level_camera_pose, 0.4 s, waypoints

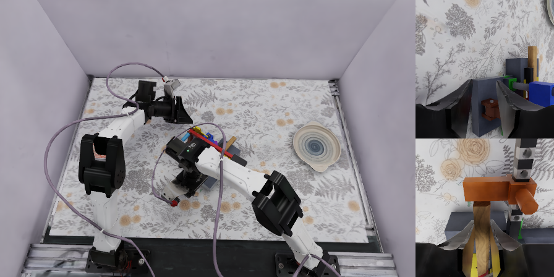R -49 851 260, -18 96 -20, -78 -1 62, 18. L -82 822 506, 81 51 29, 59 -65 -49, 32. Camera 909, 0 89 46, 100 0 0
R488713315482596480422499562018 L480706376581551529559435451032

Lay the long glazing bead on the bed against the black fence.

R488713314483596479421500561000 L480705376581551529558435451033
